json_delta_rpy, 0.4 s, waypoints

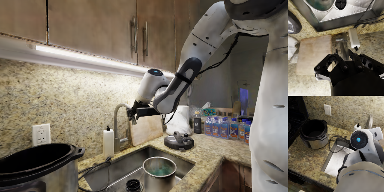R 597 -69 411, 68 -19 -70, 27 96 0, 43. Camera 35 401 541, 70 -71 1, -71 -70 -3

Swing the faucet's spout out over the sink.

{"arm": {"position": {"x": -4.7, "y": -12.0, "z": 2.3}, "rotation": {"roll": -0.3, "pitch": 0.4, "yaw": 1.5}}}
